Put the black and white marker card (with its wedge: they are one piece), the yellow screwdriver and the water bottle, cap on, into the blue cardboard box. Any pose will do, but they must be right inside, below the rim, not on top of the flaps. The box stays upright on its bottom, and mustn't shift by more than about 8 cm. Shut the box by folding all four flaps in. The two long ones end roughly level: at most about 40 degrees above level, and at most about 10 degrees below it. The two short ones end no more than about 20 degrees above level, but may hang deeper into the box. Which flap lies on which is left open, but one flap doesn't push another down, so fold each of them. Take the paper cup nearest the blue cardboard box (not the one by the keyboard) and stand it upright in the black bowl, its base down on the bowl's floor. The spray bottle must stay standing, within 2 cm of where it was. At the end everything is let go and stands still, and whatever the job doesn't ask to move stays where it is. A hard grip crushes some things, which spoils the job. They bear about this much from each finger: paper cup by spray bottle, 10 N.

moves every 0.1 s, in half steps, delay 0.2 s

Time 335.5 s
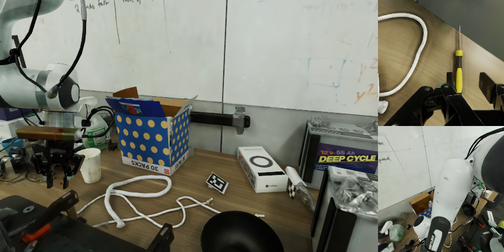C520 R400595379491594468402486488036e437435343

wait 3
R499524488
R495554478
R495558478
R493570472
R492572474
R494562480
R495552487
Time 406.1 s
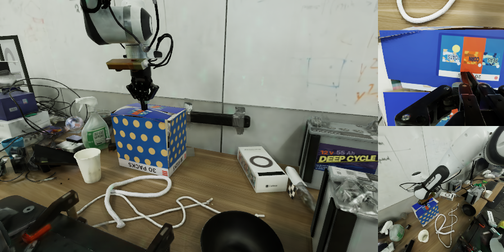C520 R458552439500600499408500539000e461428335

hold
R501464498
R501428498
R492412489501484498536
R484408477499470497536
R475434464495456496533
R471464453494448493525
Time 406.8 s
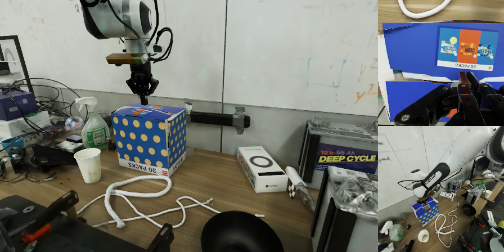C520 R457546441500600502407500537006e461426333

R472490447494444493516
R475502446495442491508
R477502449497440492500
R478500452499440493500
R479498455500440491500
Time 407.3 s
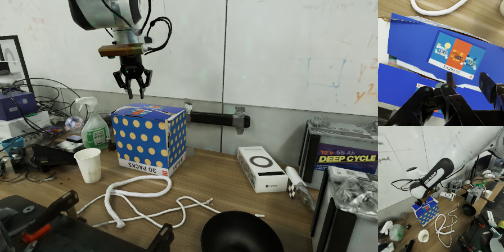C520 R451542437504600501400504507036e458422329

R481498456502440492500
R481498456502438492500
R481500456503438493500
R483500457503440493500
R483502457505440494500
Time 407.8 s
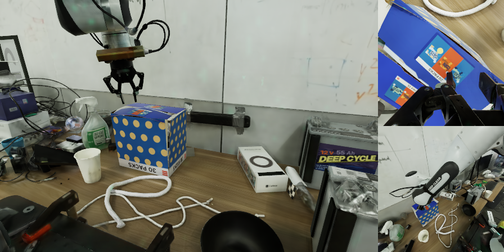C520 R445544432507600504405508471036e457420327

R485502457505440494500
R484504459505440494500
R484504459507440494500
R484506459507440494500
R486506460509440495500
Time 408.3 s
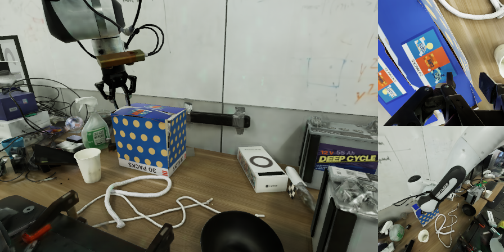C520 R440547428507599510421512440036e456418324

R488508461510440494500
R488508461510440494500
R487508463509442495500
R487508463509442495500
R488508465509442495500
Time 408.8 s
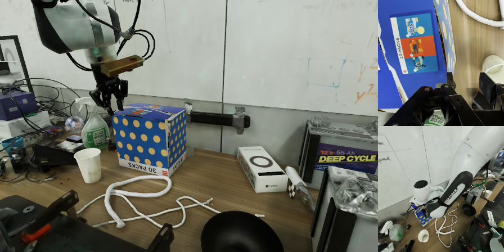C520 R435551424504598518448517417036e457417322

R488508465511440496500
R487510467511440496500
R484512468511440496500
R483514470511442496500
R481516471511442496500
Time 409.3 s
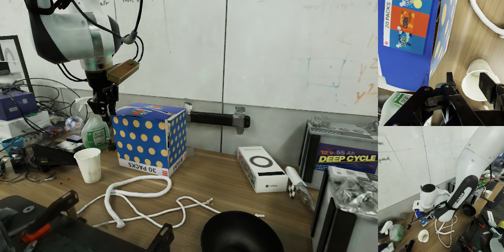C520 R431554419497597524480523405036e459417321

R480518473510442498500
R479520475510442498500
R479520475509440500500
R478522476509440500500
R478522476509440500500
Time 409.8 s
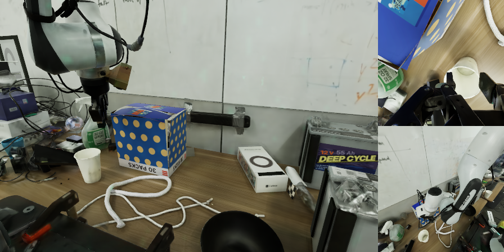C520 R427557414490596527515529405036e463418322

R477522478511442501500
R477520478511442501500
R475520479511442501500
R475520479511442501500
R478528485508454502500
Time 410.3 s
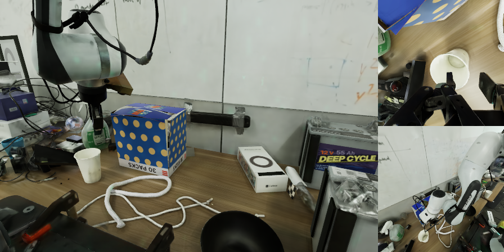C520 R422562410481594527547533418036e470422324

R484534492506466501500
R487536498505478503500
R493534506504484500500
R496530509504488500500
R497526512504488500500
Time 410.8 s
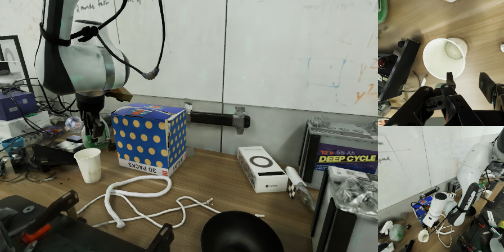C520 R419567406474593525564536432036e476427327

R498522513505490498500
R501522512505490498500
R501520512504490497500
R499516511503492499500
R501510512503494499500
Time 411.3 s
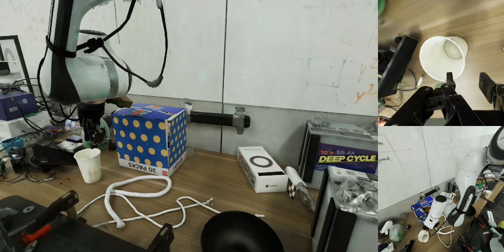C520 R418572406473593524567536436036e476430330

R504506511503496499500
R506504510504496497500
R506502510504496497500
R506502510504496497500
R505500509
